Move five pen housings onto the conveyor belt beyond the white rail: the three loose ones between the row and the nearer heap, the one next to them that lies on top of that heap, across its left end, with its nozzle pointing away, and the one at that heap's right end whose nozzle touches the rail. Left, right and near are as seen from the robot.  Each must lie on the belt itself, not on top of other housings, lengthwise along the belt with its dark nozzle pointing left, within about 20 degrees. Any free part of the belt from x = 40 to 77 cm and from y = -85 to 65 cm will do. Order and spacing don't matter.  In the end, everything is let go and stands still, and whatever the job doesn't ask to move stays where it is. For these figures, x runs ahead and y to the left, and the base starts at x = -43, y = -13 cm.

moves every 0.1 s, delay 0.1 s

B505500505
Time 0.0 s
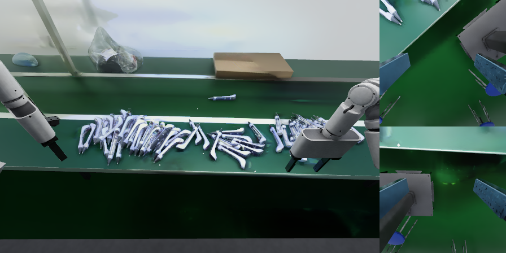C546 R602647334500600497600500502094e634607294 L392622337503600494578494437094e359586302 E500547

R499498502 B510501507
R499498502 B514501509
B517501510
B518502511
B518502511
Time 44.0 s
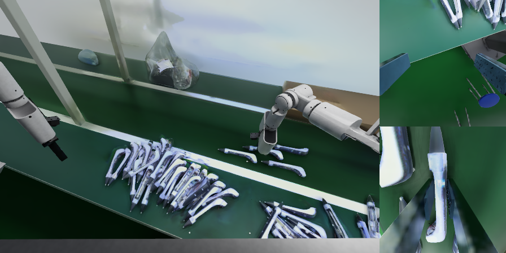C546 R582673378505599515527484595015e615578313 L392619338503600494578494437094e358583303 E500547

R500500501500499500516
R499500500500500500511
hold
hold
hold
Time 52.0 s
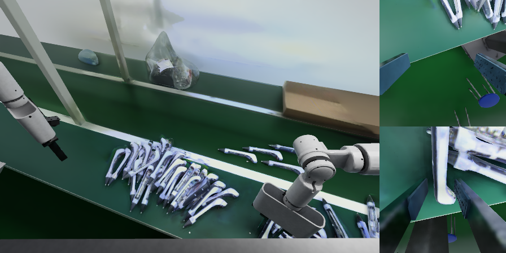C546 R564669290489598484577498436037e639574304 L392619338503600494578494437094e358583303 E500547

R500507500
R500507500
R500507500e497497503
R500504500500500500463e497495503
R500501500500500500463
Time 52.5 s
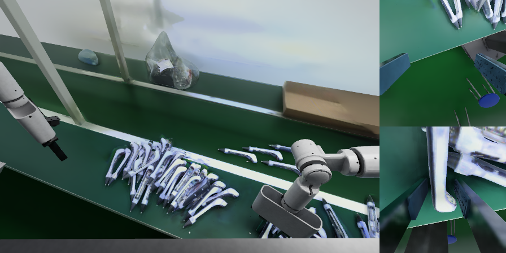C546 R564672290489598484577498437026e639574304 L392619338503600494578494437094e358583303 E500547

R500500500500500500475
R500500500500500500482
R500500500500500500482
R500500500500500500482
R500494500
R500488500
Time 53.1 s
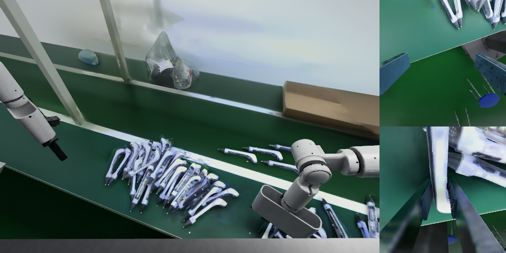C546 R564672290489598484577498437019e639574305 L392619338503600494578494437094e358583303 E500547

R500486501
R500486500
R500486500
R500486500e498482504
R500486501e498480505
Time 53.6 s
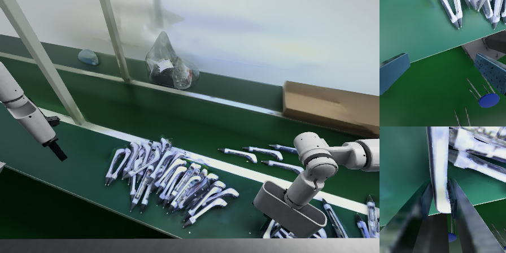C546 R564665290489598484577498436019e639569305 L392619338503600494578494437094e358583303 E500547

R499486501
R500492500
R500498501
hold
hold
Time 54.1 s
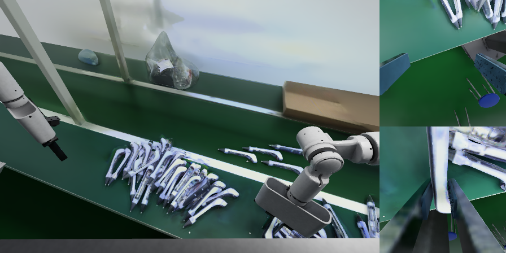C546 R564661290489598484577498436019e639564306 L392619338503600494578494437094e358583303 E500547

R505500503499497500490
R510500507499495500490
R511499509500496500490
R511499509500495500490
R511500508499495499490e503491499
R511500508499495499490e502490500
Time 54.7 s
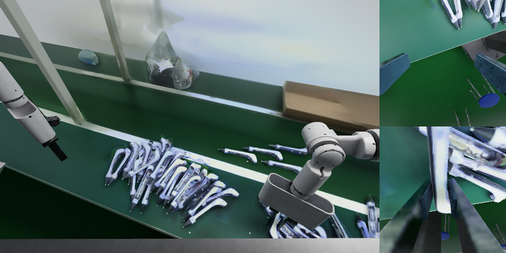C546 R569661294491598482583498444019e642562305 L392619338503600494578494437094e358583303 E500547

R510500509500495500490
R510500509499495500490
R511500509499493500490
R510500509499493500490
R510500508499493500490
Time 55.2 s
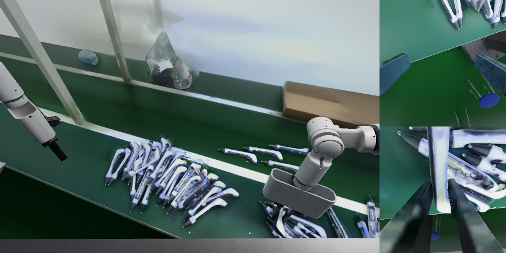C546 R574661298493598479589497455019e644560304 L392619338503600494578494437094e358583303 E500547

R511499508499493500490
R511499508499493499490
R510500509499493499490e499494501
R510500509499493500490
R511500508499493500490
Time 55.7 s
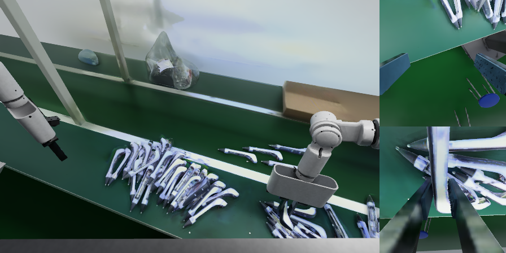C546 R580661303497597477595495468019e644559303 L392619338503600494578494437094e358583303 E500547

R511500508499493500490
R510499509500494500490
R511500509500494499490
R511500508499493499490
R510500508499493500490
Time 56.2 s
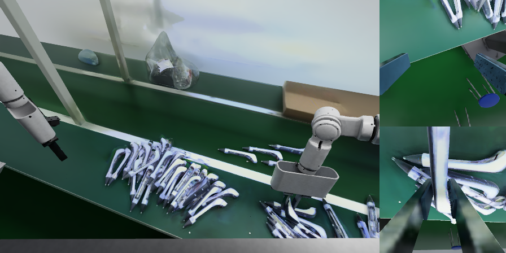C546 R586661308501597476598495481019e645558303 L392619338503600494578494437094e358583303 E500547

R510500509499493500490
R511499509499493500490
R511499508499493500490
R511500508499493499490
R511500509499493499490
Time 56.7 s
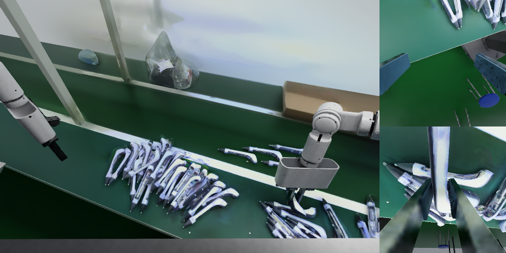C546 R592661312504596474600494496019e645558303 L392619338503600494578494437094e358583303 E500547

R510500508499493500490
R510500508499493500490
R511500509499492500490
R510500508499492500490
R510500508499493499490
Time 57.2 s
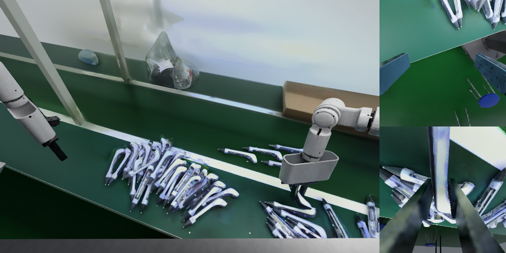C546 R598661317509596473599495512019e644558304 L392619338503600494578494437094e358583303 E500547

R511500509499493499490
R511500509500493500490
R511500508500493500490
R511499509499493500490
R510499509499493500490
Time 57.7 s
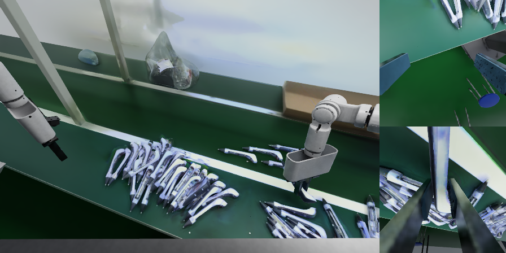C546 R604661322513595473596495526019e643558305 L392619338503600494578494437094e358583303 E500547

R510500508499493499490
R511500508499493499490
R510500509499493500490
R511500509499493500490
R511500508499493500490
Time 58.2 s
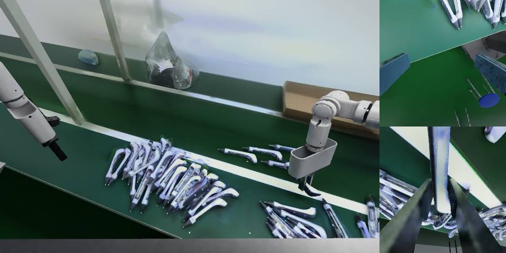C546 R610661327517595474592495540019e642557305 L392619338503600494578494437094e358583303 E500547

R510500508499493499490
R510500508500493499490
R511500508500493500490
R511500509499492500490
R511500509499493500490
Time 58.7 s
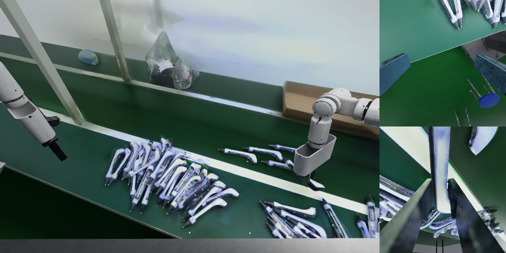C546 R615661331521595475586495551019e641557306 L392619338503600494578494437094e358583303 E500547

R511500509499493500490
R510500508499493499490
R510500508499493499490
R511499509499492500490
R511500509499493500490
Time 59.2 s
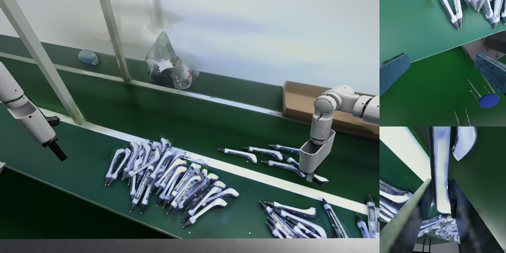C546 R622661336525594477576496565019e640557307 L392619338503600494578494437094e358583303 E500547

R510500508499493500490
R510500508500493499490
R511501509500493499490
R511501509499493500490
R511501509499493500490
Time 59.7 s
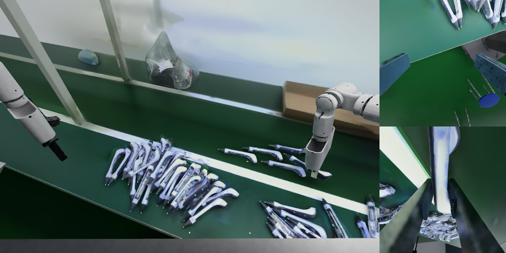C546 R627661340528594479568496574019e639557307 L392619338503600494578494437094e358583303 E500547

R511501509499493500490
R510502508499493500490
R510503508499492499490
R510503509499492499490
R510503509500493500490
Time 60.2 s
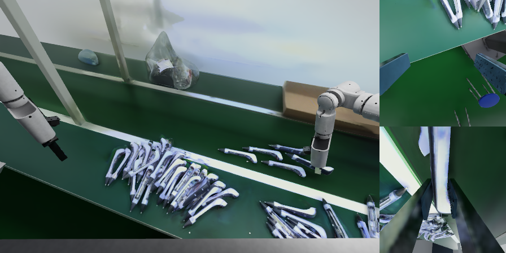C546 R633662346532593482555498584019e638558308 L392619338503600494578494437094e358583303 E500547

R510503508500493500490
R511503508499493500490
R510504508499493500490
R510505508499493499490
R510505508499493499490
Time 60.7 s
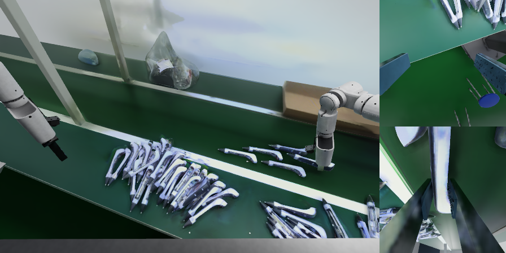C546 R639664350534593485542499591019e637560308 L392619338503600494578494437094e358583303 E500547

R509505508499493500490
R509506507499494500490
R509507507500495500490
R507509506
R506511504
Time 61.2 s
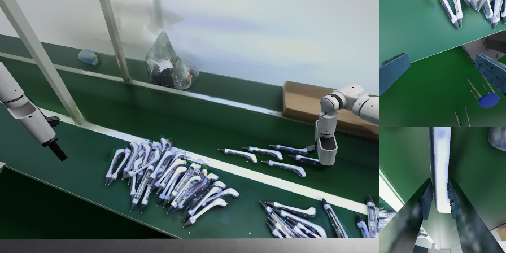C546 R644667354536593488533499594019e636562308 L392619338503600494578494437094e358583303 E500547

R503511502
R501510501
R500508500
R500507500
R500504500500500500514
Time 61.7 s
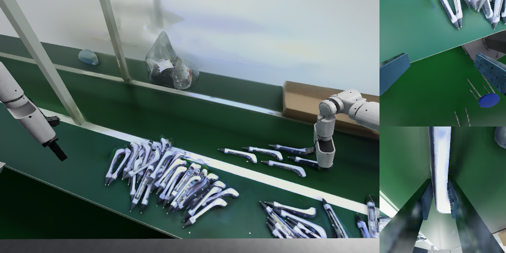C546 R645673355536593488533499594019e634566309 L392619338503600494578494437094e358583303 E500547

R500501500500500500514
R500500501500500500509
hold
hold
hold
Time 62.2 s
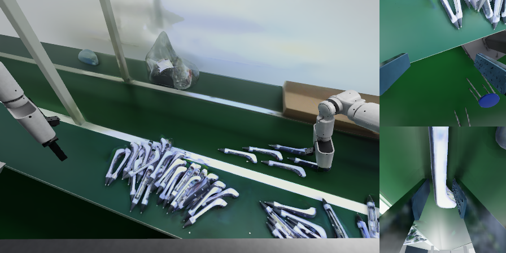C546 R645673355536593488533499594032e634566309 L392619338503600494578494437094e358583303 E500547

R500494500
R500488500
R500486500
R500486500
R500486500
R500486500502500506531
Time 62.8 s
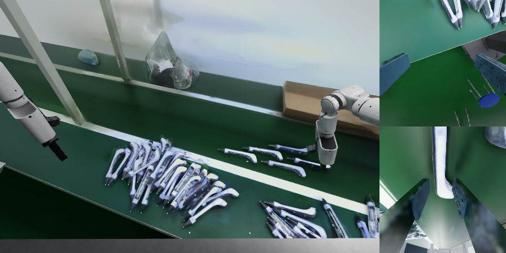C546 R645666355536593488533499594032e638562307 L392619338503600494578494437094e358583303 E500547

R499486501504500511531
R501486501505501513520
R501486500505500513506
R502489500503501509500
R501493500502501506500
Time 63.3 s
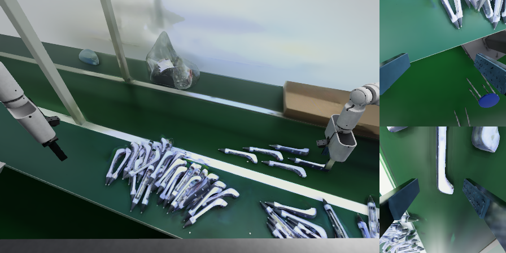C546 R649664357516599495533500594063e653560303 L396623338503600494578494438094e362586303 E500547

R499497500501500503500
hold
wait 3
R500500499e500500500
R500501498500502500500e502500499
R500501495500505500500e503500497
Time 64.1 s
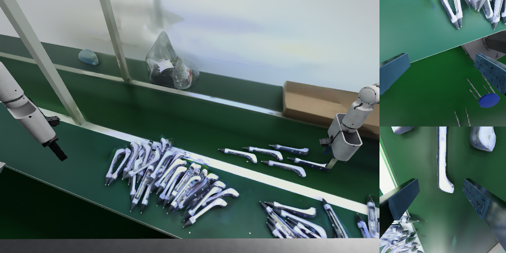C546 R648663357513599496533500594063e655560300 L396623338503600494578494438094e362586303 E500547

R499501492501507500500e506499495
R499502489501509500500e507498494
R498502487500511500500e508499493
R498502485500512500500e509499492
R497503482501513500500e510498490
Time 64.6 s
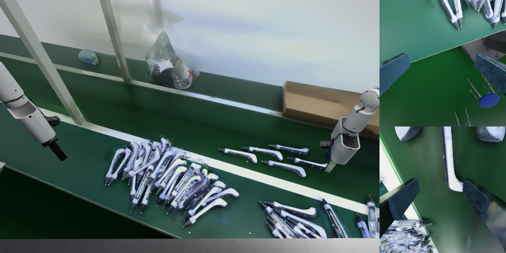C546 R647664352512599495549499587063e658559298 L396623338503600494578494438094e362586303 E500547

R497503480501515500500e511498489
R496502478500516500500e511498488
R495502477500517500500e511498488
R494503475500517500500e512498486
R494502473500517501500e512498485
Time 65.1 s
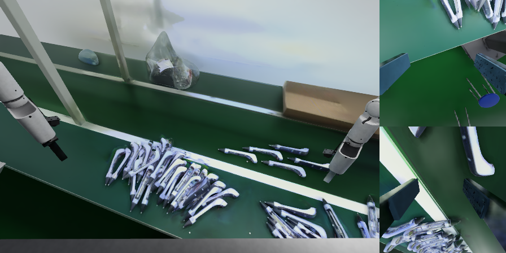C546 R643665339510599491576498565063e665558291 L396623338503600494578494438094e362586303 E500547

R494502472500518501500e512497485
R493501472500518500500e511497485
R492501471499518500500e510498486
R492501471499518500500e510498486
R492500471499517500500e510498485
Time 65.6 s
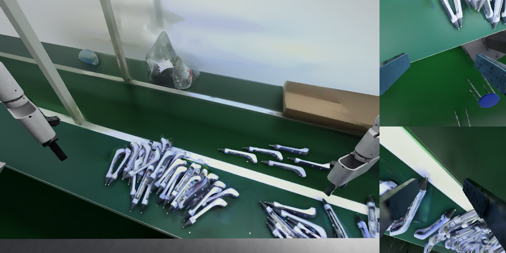C546 R639666323506599488594499534063e670557284 L396623338503600494578494438094e362586303 E500547

R491499472499516500500e509498485
R491499474499515500500e508498486
R492499475499514500500e507498487
R493499477499513500500e507498488
R493499480499511500500e506499489
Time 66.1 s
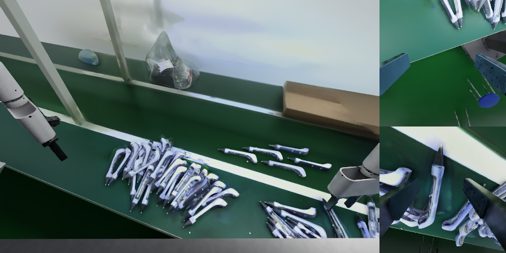C546 R635666310502599485600499508063e674556277 L396623338503600494578494438094e362586303 E500547

R494498483499509500500e505499491
R495498486499508500500e504499492
R496499490499506500500e503499494
R498500494e502499497
R500500497e501499498
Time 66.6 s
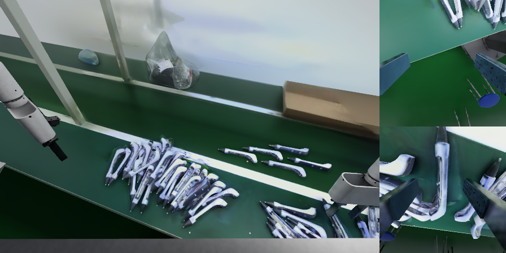C546 R632665303500599483600499493063e676556274 L396623338503600494578494438094e362586303 E500547

hold
hold
hold
hold
R500503500500501500473
R501506499501501500473
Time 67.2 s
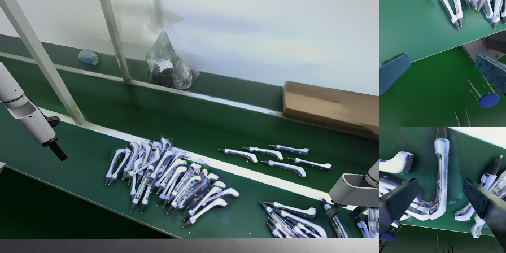C546 R632665302500599483600499492052e676556273 L396623338503600494578494438094e362586303 E500547

R501506498501500500483
R501506499500501500494
R501507499
R500508499
R500507500
